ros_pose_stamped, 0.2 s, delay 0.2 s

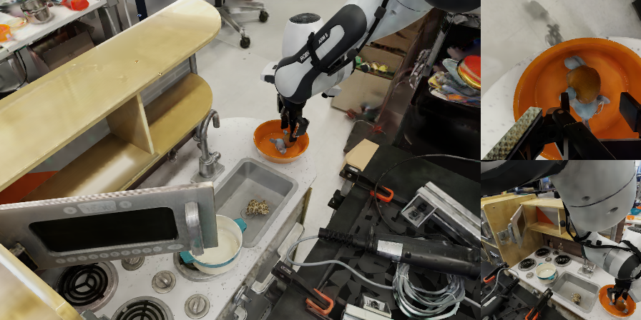R 601 -299 130, 0 1 -100, -85 53 1, 55. Camera 236 403 867, 41 -53 -74, -79 -61 0
pose: {position: {x: 0.6006, y: -0.2989, z: 0.1304}, orientation: {x: -0.483, y: 0.875, z: 0.004, w: 0.002}}
gripper: {position: 0.0547}

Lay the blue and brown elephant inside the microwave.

pose: {position: {x: 0.6013, y: -0.2979, z: 0.1304}, orientation: {x: -0.485, y: 0.875, z: 0.003, w: -0.001}}
gripper: {position: 0.0545}
